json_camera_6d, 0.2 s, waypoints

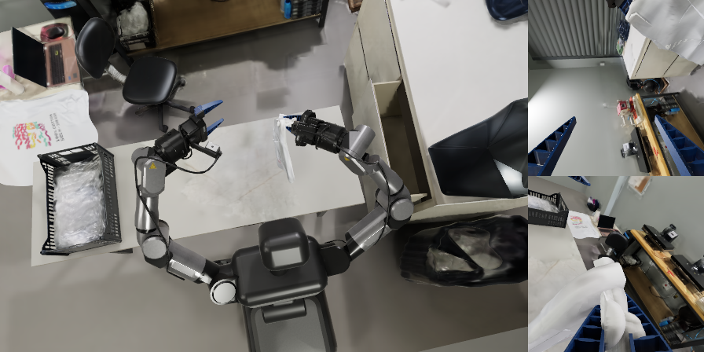R 77 -195 1137, -75 -37 55, 25 -93 -27, 19. L -146 -209 1046, 74 -60 32, -9 38 92, 101. Camera 1570, -4 -27 -96
{"right": {"position": [0.077, -0.195, 1.137], "rotation": [-0.606, 0.069, -0.792, 0.252, -0.928, -0.274], "gripper": 0.019}, "left": {"position": [-0.146, -0.209, 1.046], "rotation": [0.671, 0.705, -0.230, -0.087, 0.383, 0.920], "gripper": 0.101}}

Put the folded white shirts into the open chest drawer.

{"right": {"position": [0.078, -0.196, 1.138], "rotation": [-0.600, 0.073, -0.796, 0.255, -0.927, -0.276], "gripper": 0.000}, "left": {"position": [-0.152, -0.200, 1.040], "rotation": [0.674, 0.704, -0.225, -0.088, 0.379, 0.921], "gripper": 0.101}}
